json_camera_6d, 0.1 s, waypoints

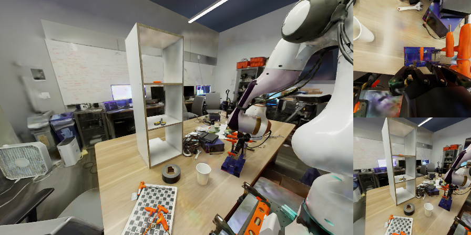R 415 227 763, -5 85 52, 65 -37 67, 37. Camera 602, -1 -96 -28
{"arm": {"position": [0.415, 0.227, 0.763], "rotation": [-0.760, -0.372, 0.533, 0.648, -0.371, 0.665], "gripper": 0.037}}

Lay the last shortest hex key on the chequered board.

{"arm": {"position": [0.418, 0.219, 0.779], "rotation": [-0.742, -0.400, 0.538, 0.667, -0.355, 0.655], "gripper": 0.038}}
